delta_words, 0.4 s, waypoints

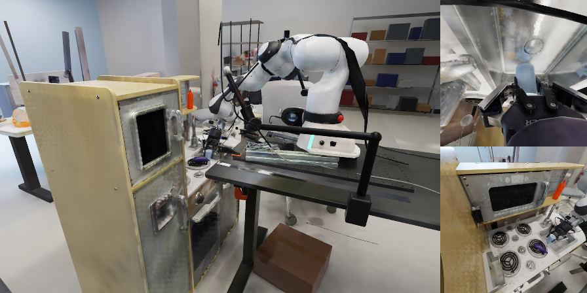R -70 535 1247, -26 79 -55, 93 4 -38, 44. Camera 523, 0 36 93, 100 1 0

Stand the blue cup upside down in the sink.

R right 9 down 19 near 7 tipnear 2 tipright 2 close 40
